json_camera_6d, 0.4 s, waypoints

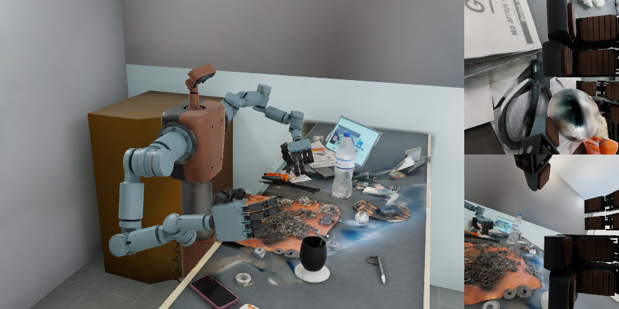R 79 136 1366, 52 -30 80, -84 -32 43, 70, tips -74 -65 114, -91 -146 119, -68 -159 116, -14 -81 61, 5 -92 52. L 310 78 2193, 13 92 38, 34 32 -89, 44, tips -68 79 102, -84 143 115, -57 145 113, -12 83 61, 8 92 54. Base. Head -6 49. Camera 850, 0 -94 -34
{"right": {"position": [0.079, 0.136, 1.366], "rotation": [-0.128, 0.900, 0.418, -0.843, -0.320, 0.432], "gripper": 0.070, "thumb": [-0.074, -0.065, 0.114], "index": [-0.091, -0.146, 0.119], "middle": [-0.068, -0.159, 0.116], "ring": [-0.014, -0.081, 0.061], "little": [0.005, -0.092, 0.052]}, "left": {"position": [0.310, 0.078, 2.193], "rotation": [0.931, -0.244, 0.271, 0.340, 0.317, -0.885], "gripper": 0.044, "thumb": [-0.068, 0.079, 0.102], "index": [-0.084, 0.143, 0.115], "middle": [-0.057, 0.145, 0.113], "ring": [-0.012, 0.083, 0.061], "little": [0.008, 0.092, 0.054]}, "base": [0.000, 0.000, 0.000], "head": [-0.099, 0.848]}

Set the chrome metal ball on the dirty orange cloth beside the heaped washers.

{"right": {"position": [0.079, 0.136, 1.366], "rotation": [-0.127, 0.899, 0.418, -0.844, -0.320, 0.431], "gripper": 0.072, "thumb": [-0.074, -0.065, 0.114], "index": [-0.091, -0.146, 0.119], "middle": [-0.068, -0.159, 0.116], "ring": [-0.014, -0.082, 0.062], "little": [0.005, -0.092, 0.053]}, "left": {"position": [0.310, 0.074, 2.192], "rotation": [0.932, -0.244, 0.266, 0.337, 0.323, -0.884], "gripper": 0.020, "thumb": [-0.066, 0.080, 0.101], "index": [-0.083, 0.142, 0.115], "middle": [-0.057, 0.145, 0.113], "ring": [-0.012, 0.082, 0.061], "little": [0.008, 0.092, 0.054]}, "base": [0.000, 0.000, 0.001], "head": [-0.100, 0.848]}
